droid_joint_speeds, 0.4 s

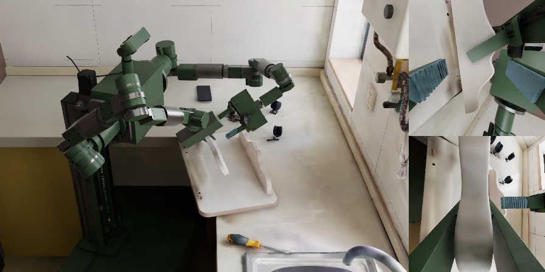R joints 41 78 -31 -114 120 17 -45, 321 -4 183, 13 67 -73, 74 43 52, 18. L joints -5 84 -13 -65 -148 98 -12, 362 31 220, -73 -44 -52, -45 -27 85, 86. Camera 775 -1443 1226, -26 78 -56, 95 31 0

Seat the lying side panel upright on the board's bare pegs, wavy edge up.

[-0.20, 0.10, -0.05, 0.14, 0.48, 0.34, -0.28, 1.00, 0.00, 0.00, 0.00, 0.00, 0.00, 0.00, 0.00, 0.00]
